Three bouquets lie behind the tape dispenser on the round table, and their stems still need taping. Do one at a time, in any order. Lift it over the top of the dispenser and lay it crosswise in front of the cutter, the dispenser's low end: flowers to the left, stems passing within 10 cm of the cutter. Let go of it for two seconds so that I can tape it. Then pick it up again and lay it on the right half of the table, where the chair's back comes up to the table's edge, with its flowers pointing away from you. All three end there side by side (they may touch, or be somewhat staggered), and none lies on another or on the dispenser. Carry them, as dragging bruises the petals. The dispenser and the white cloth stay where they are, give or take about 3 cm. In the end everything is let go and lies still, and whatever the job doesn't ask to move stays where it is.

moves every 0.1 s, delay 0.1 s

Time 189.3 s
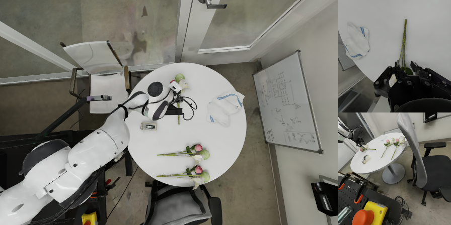C587 R513719282531595499405531498045e419605208

R502503504502497501500
R502503503
R501502501
hold
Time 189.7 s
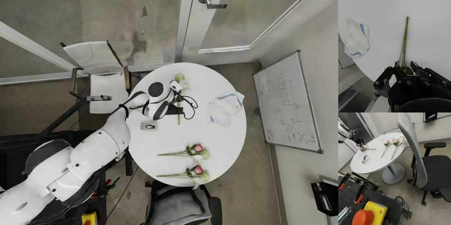C587 R514720283531595501405531496045e420606208

hold
hold
R498499501
hold
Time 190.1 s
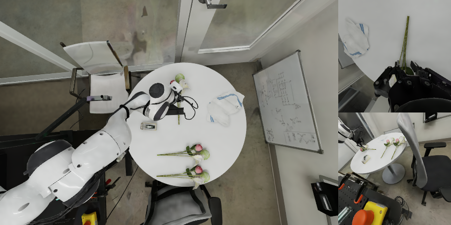C587 R514721283531595502405531496045e420607207

hold
hold
hold
R505511500
R509521501
